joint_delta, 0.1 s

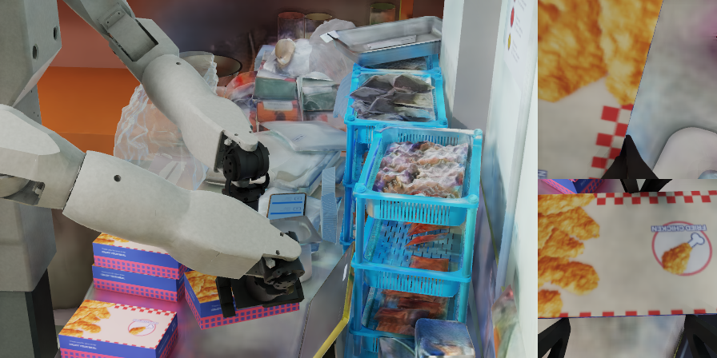R joints -34 -40 53 55 -3 27 79, 549 -278 127, -28 59 -76, 91 41 -1, 90. L joints 37 2 -67 -60 -51 -1 77, 511 -153 112, -7 -6 -100, -61 79 0, 0. Camera 685 -1462 938, -8 89 -44, 100 9 0

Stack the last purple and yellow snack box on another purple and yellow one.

R539475488569482468470501 L494499496473500489488500
